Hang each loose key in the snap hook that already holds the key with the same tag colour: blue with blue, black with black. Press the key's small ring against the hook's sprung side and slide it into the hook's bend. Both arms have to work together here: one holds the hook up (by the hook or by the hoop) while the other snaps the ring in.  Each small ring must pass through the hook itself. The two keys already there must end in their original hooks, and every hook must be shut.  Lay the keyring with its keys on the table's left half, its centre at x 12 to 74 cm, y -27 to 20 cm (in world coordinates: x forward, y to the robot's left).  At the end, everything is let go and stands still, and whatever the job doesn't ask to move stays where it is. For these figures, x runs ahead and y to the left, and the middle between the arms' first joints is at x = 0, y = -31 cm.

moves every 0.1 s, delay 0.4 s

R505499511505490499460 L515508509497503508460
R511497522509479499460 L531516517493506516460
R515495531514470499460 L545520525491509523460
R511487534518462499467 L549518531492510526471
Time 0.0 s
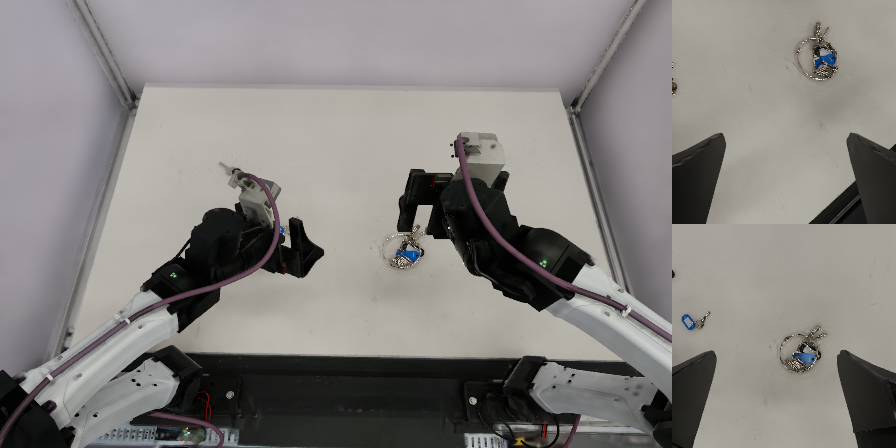C560 R537666358483541590598518510090 L483697353563542566578461451091

R498481532522455499472 L546513531494510525476
R491480531523451499485 L544506531495510524489
R490482529524449498500 L544510531494510525500
R491483528524449498500 L541517527492511527500
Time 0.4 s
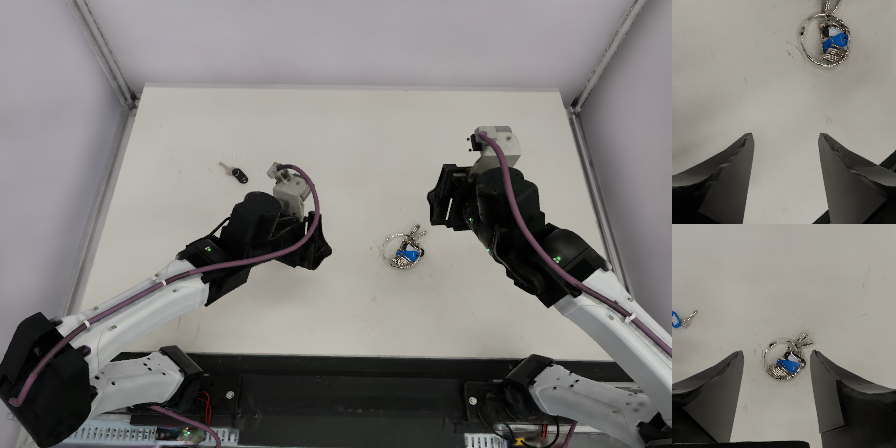C560 R546669364475540589597516520041 L493705357558560555580468450042

R487483515521459499500 L535523522491510527500
R484477503518471500500 L529525517491510526500
R483471494517481500500 L516529510493507521500
R487471494514487500500 L507533505494506516500
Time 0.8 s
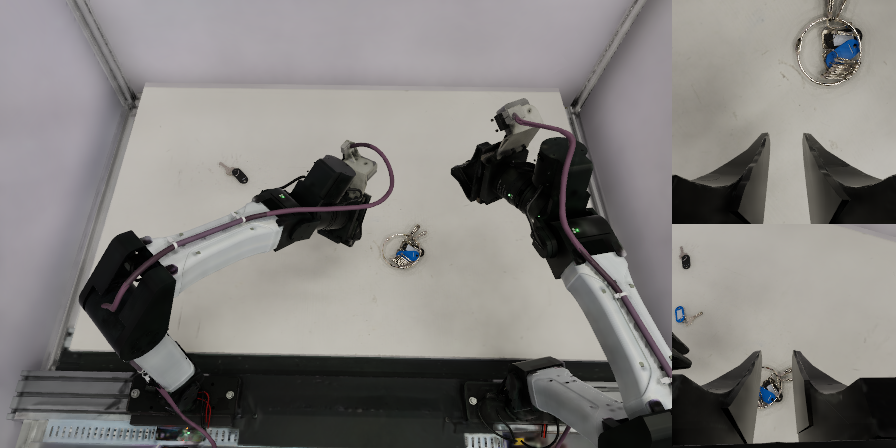C560 R551668376447529580585513552020 L510710367547576544580483443024

R492476496511492500500 L497522499496503511500
R494479497510495500500 L497508500499502506500
R496484499508497500500 L501494503
R498490499505498499500 L503488505
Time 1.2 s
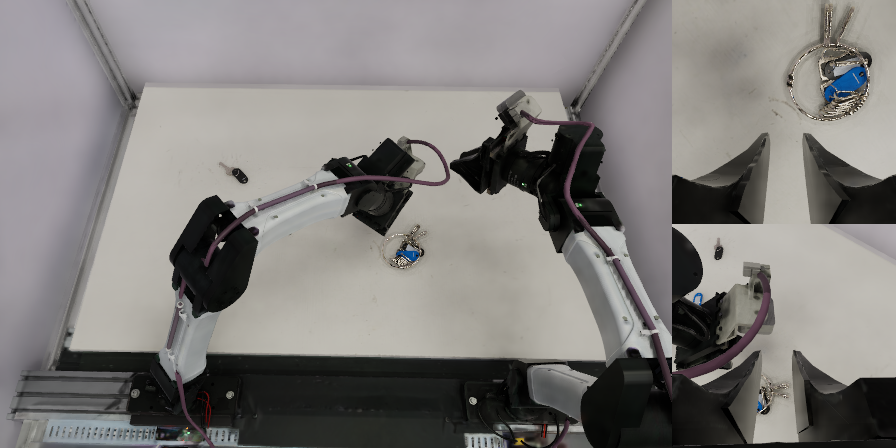C560 R550669380429523567570509571020 L522720374533588534577496437024

R499496500 L504487505
L504487505
R501504501 L504489504
R501505501 L502493502
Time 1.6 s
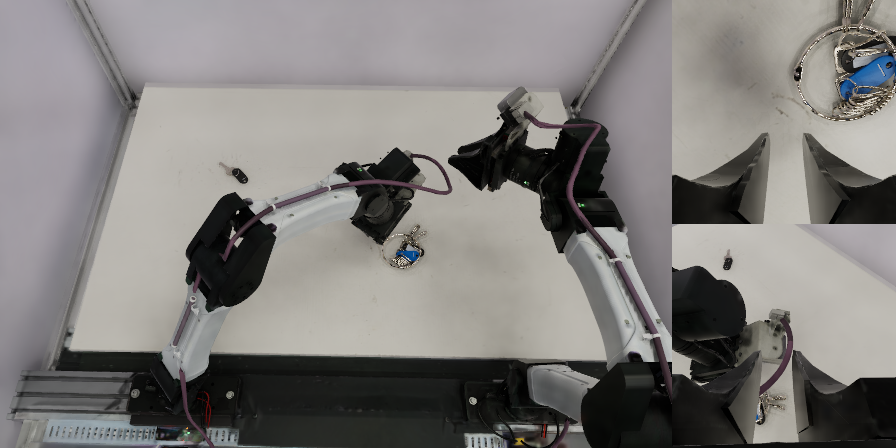C560 R548664379425517564565503576020 L520726373526592530577499436024

R501505500 L500498499
R501505500
R501505500
R501505501
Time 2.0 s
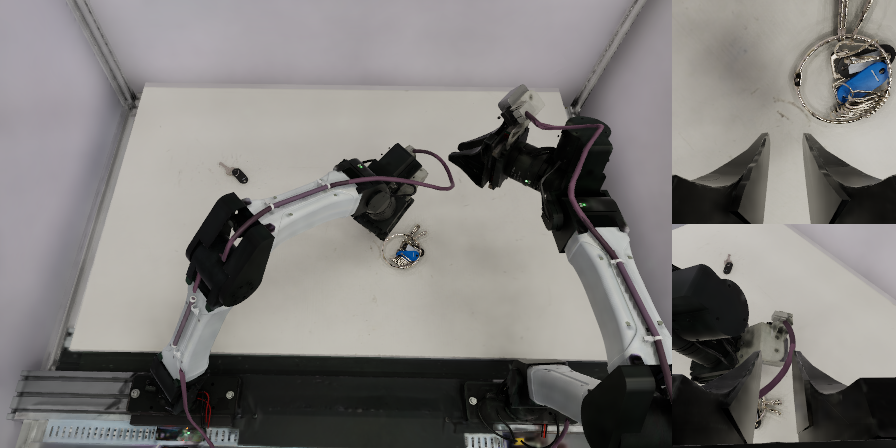C560 R548662379425516564565500576020 L521724374527591531576500435024

R501504501
R501503501
R501503501
R501502501
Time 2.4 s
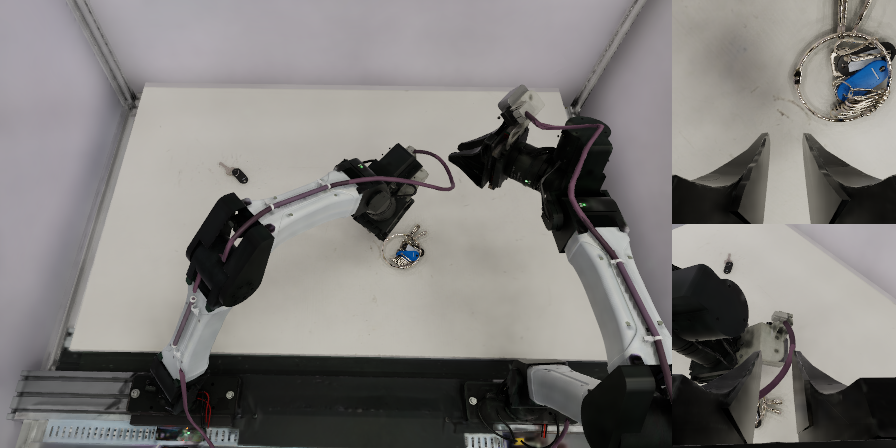C560 R548662379425516564565500576020 L521724374526591531576500435024

R501501501
hold
hold
hold
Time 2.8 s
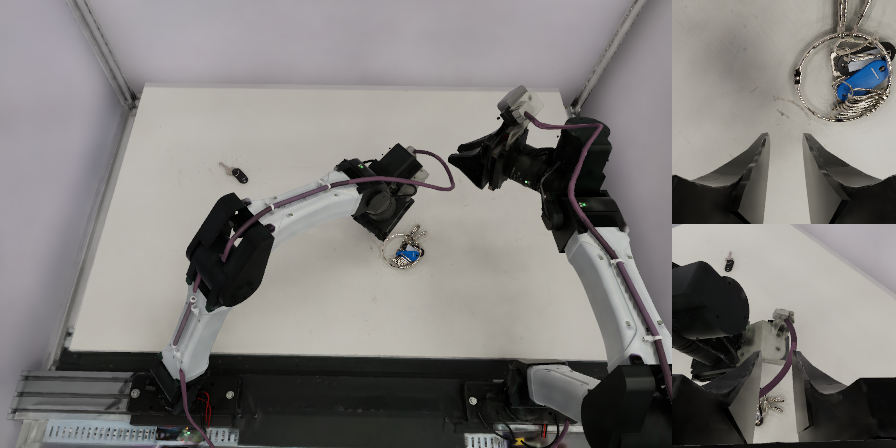C560 R548663379425517563565501576020 L521724374526591531576500435024

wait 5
L502501502499501500500
L504503503498501501500
L505505503497502502500
L506511503496503503500
L503521500494503506500
L500528498492504508500
L500528496492504508500
L501525497492504507500
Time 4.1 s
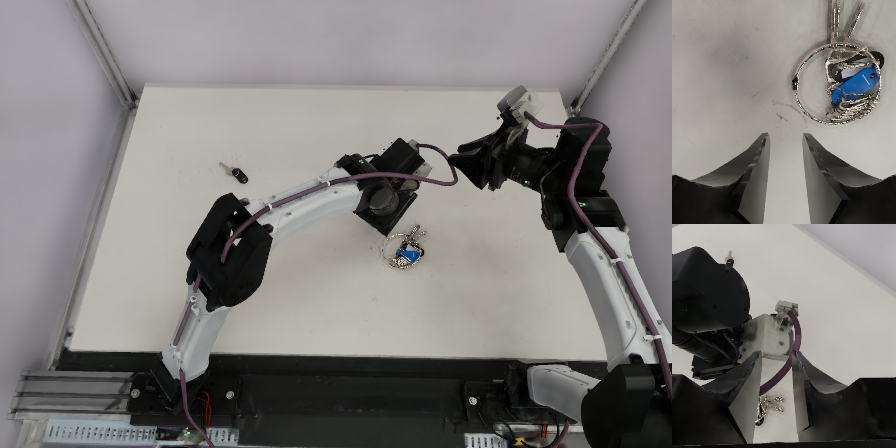C560 R548663379425517563565502576020 L522721375528590533576500435024

L501522496493504506500
L501522497493504505500
L501524496493504506500
L501524497493504506500
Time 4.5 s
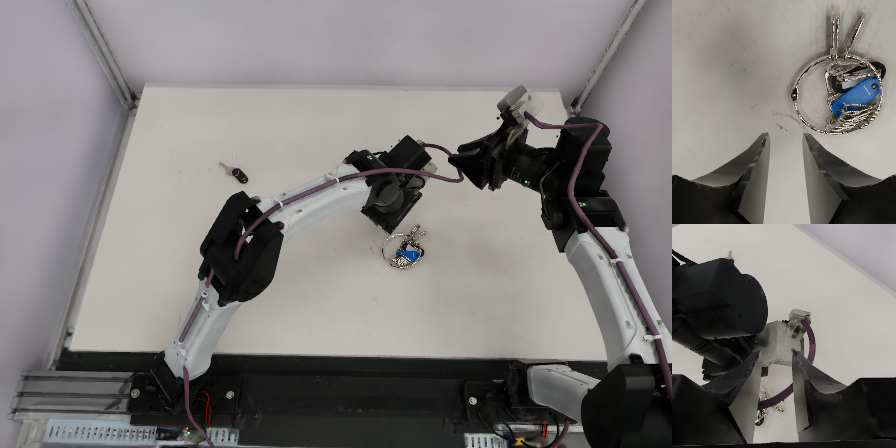C560 R548663379425517563565502576020 L524723377526592530574501433024

L502525497492504506500
L500525496492504506500
L500525495492504506500
L500525494492504506500
